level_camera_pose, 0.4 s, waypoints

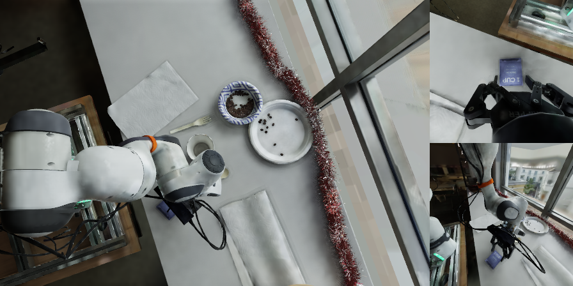R -136 1241 -70, -37 86 -35, -67 1 74, 77. Camera 1255, 0 99 10, 100 0 0
R466810233463586465433501574077

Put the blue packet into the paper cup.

R467811233462586465433500574056
